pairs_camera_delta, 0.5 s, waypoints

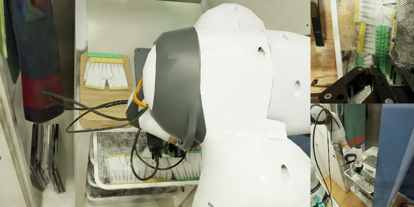R 39 132 1011, -20 56 80, -13 -83 55, 17. Camera 885, 20 -55 -81

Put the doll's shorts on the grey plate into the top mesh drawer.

position x=-1 y=-1 z=-2 rotation rx=+0.0 ry=+0.0 rz=-0.1 grip=+16
